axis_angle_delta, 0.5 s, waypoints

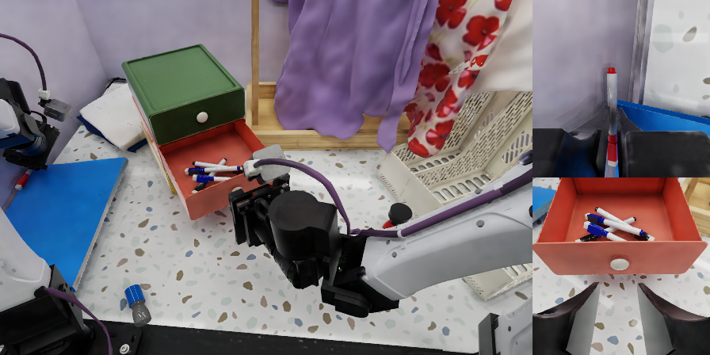R 223 64 129, 82 55 -17, 56 -83 -1, 44. L 367 580 24, 52 46 -72, 6 -86 -51, 8. Camera -111 8 568, 66 4 -75, 8 -100 2

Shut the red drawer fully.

right position: 4.5 3.8 -0.2; rotation: -0.50 0.29 0.81 2.2
left position: -0.5 -0.2 -2.0; rotation: -0.46 0.86 -0.21 1.5; gripper: 0.0
